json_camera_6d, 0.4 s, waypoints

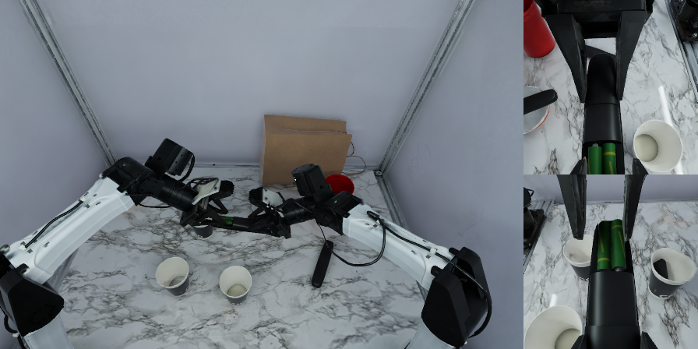R -22 125 706, -90 30 31, 0 -72 69, 33. L -98 104 675, 75 48 46, -3 72 -69, 30. Camera 853, 2 -68 -73
{"right": {"position": [-0.022, 0.125, 0.706], "rotation": [-0.429, -0.622, -0.654, -0.004, -0.723, 0.691], "gripper": 0.033}, "left": {"position": [-0.098, 0.104, 0.675], "rotation": [0.662, -0.504, -0.555, -0.032, 0.721, -0.692], "gripper": 0.030}}

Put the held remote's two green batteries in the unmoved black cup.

{"right": {"position": [-0.022, 0.125, 0.706], "rotation": [-0.429, -0.622, -0.654, -0.004, -0.723, 0.691], "gripper": 0.000}, "left": {"position": [-0.098, 0.108, 0.687], "rotation": [0.676, -0.511, -0.531, -0.005, 0.718, -0.696], "gripper": 0.029}}
